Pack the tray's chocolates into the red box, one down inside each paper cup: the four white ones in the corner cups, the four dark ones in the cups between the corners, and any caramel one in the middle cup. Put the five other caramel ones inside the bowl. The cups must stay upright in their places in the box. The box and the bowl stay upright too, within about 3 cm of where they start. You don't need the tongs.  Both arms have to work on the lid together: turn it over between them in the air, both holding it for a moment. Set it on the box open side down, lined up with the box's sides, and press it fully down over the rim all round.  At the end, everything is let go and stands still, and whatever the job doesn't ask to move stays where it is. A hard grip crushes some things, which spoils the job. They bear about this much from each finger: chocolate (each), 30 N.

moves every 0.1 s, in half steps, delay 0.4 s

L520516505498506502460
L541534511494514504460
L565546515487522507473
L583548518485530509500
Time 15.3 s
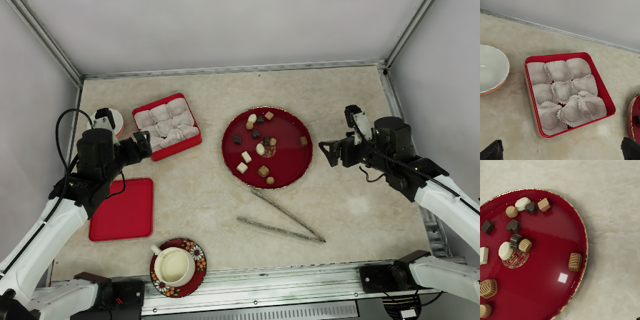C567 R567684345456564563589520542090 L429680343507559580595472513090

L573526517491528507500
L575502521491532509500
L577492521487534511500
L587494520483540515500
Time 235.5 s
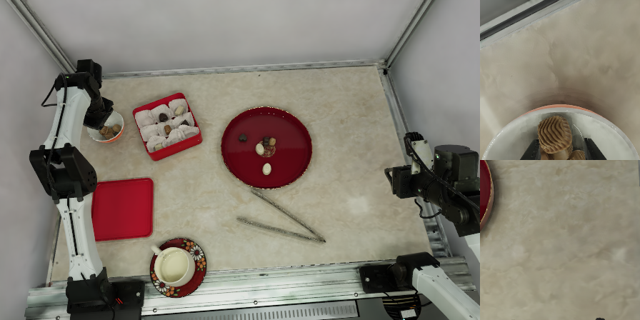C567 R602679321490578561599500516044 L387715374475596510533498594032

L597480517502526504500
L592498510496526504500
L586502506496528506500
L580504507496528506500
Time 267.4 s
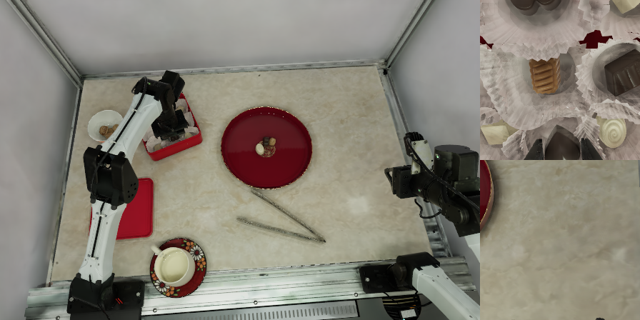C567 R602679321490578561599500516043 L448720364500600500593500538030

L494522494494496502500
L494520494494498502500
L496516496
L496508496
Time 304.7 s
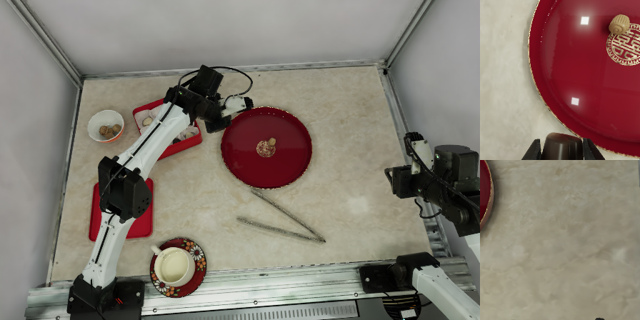C567 R602679321490578561599500516043 L489702373538588529525521405030

L386446502504490522500
L388448498502490522500
L384444496502490522500
L384444492502490522500
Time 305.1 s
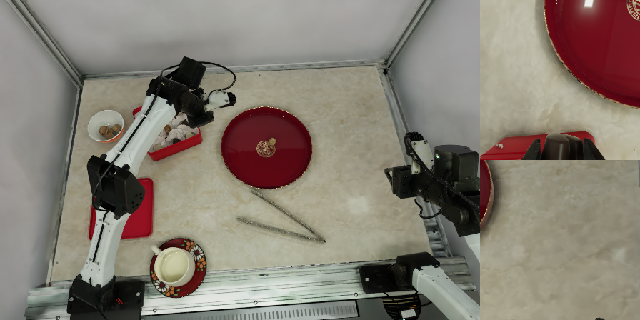C567 R602679321490578561599500516043 L475701375529591528527521406030

L386442490503490520500
L387442486503490520500
L385450480501488520500
L387460476496488522500
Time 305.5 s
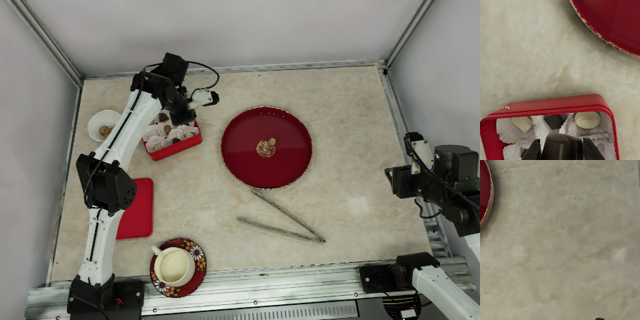C567 R602679321490578561599500516043 L460702375519595525529519406030

L393474475495488520500
L401482475495488518500
L410496472491488515500
L416502472489488513500
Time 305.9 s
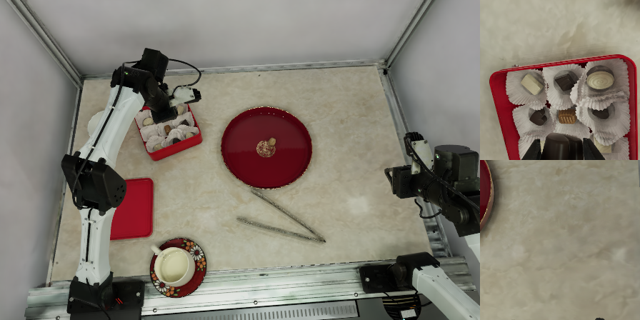C567 R602679321490578561599500516043 L446699374512596524532519407030

L437510480489490511500
L455524481485492511500
L471542482487496509500
L481562483487498509500
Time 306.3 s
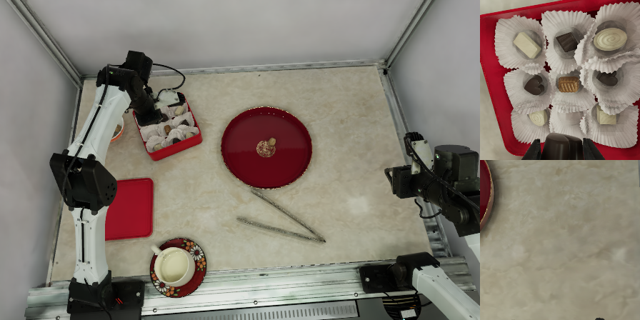C567 R602679321490578561599500516043 L434703372506598518536515408030

L483572487491498509500
L482566495495498508500
L484552503499498508500
L485538507504498506500
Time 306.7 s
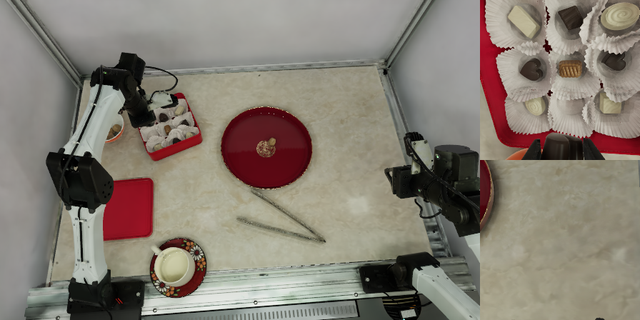C567 R602679321490578561599500516043 L430707371504599514538511408030

L488536505504498506500
L486534501500498506500
L488524501500498506500
L488520503502498506500
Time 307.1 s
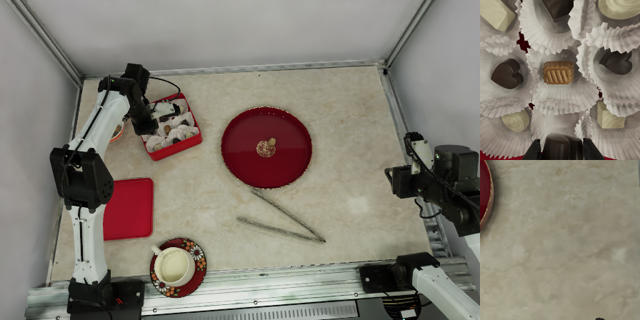C567 R602679321490578561599500516043 L430715370504599512537509408030

L488522499499498508500
L488526497499498508500
L488526493497498508500
L488524493497498508500
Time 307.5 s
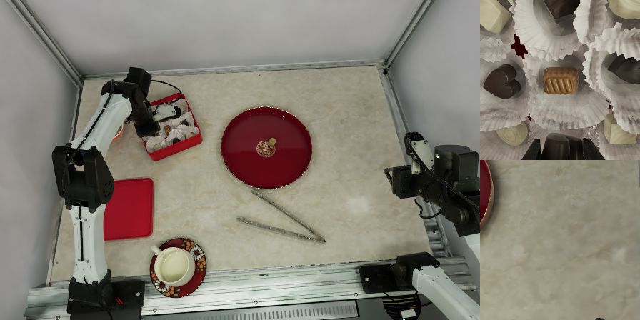C567 R602679321490578561599500516043 L430719371504599512537510408030

L486518493497498508500
L486514493497498508514
L487512491497498508508
L487512489495498508505
